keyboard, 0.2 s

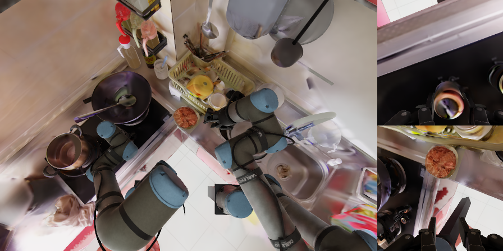R 91 763 240, -44 90 5, 82 42 -39, 36. L -357 1052 215, 0 100 0, -87 0 -49, 44. Camera 1095, 0 96 29, 100 0 0

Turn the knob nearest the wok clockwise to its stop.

L> e16 x1
